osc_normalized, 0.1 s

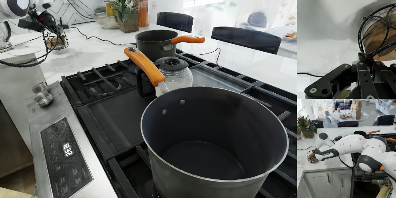R 814 100 90, 54 -7 -84, 25 97 8, 4. Camera -58 -641 333, 80 25 -54, 26 -96 -5

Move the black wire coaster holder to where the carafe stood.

[-0.001, -0.001, -0.018, -0.003, 0.004, 0.001, 0.99]
